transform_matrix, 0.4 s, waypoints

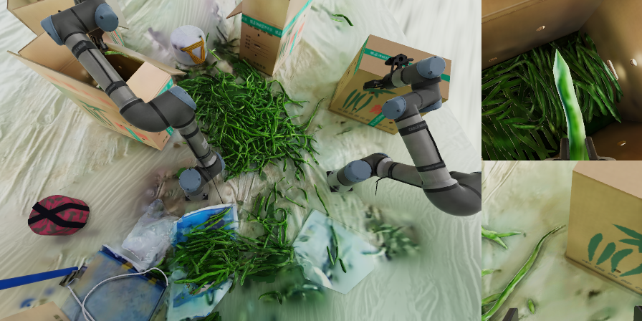R 382 -516 429, 49 -1 -87, -1 -100 1, 88. L 560 822 527, 3 36 -93, 78 58 25, 15. Camera -295 231 1208, 37 -5 -93, -6 -100 3
right matrix: 0.873 -0.015 0.488 0.382 -0.010 -1.000 -0.012 -0.516 0.488 0.006 -0.873 0.429; gripper: 0.088
left matrix: -0.629 0.777 0.033 0.560 0.734 0.579 0.356 0.822 0.257 0.248 -0.934 0.527; gripper: 0.015

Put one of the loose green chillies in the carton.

left matrix: -0.629 0.777 0.030 0.560 0.733 0.580 0.354 0.824 0.257 0.245 -0.935 0.526; gripper: 0.032
